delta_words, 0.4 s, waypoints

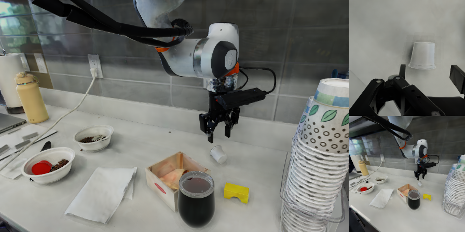R 134 350 592, 2 100 0, -90 1 -44, 62. Camera 441, -2 41 91, 100 4 0

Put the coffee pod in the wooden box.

R right 3 down 68 near 7 cw 1 tipleft 1 open 1
